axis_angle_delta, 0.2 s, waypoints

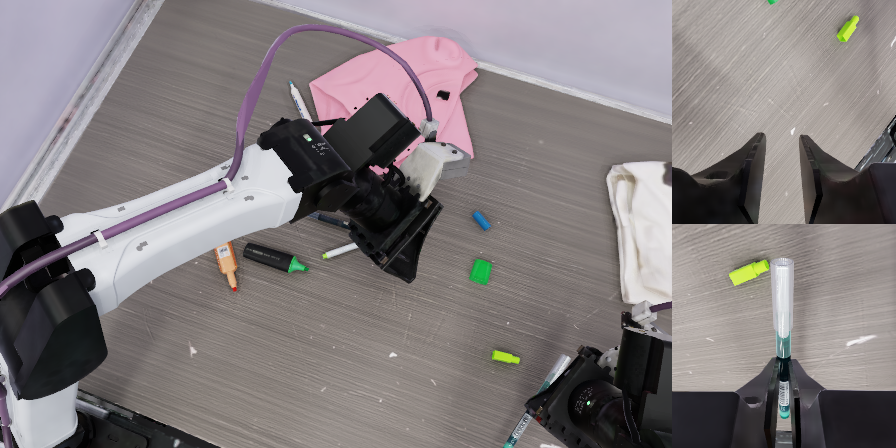R 241 -241 79, 32 11 -94, -27 -94 -21, 9. L 345 -34 106, 4 -66 -75, -53 -65 54, 26. Camera 148 -16 740, 32 12 -94, 34 -94 -1

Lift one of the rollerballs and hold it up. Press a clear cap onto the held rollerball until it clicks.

right position: 0.4 -4.1 -0.1; rotation: -0.66 0.24 0.71 9.5; gripper: 0.0
left position: 0.3 3.5 -0.2; rotation: 0.74 -0.60 -0.31 13.3; gripper: 2.5
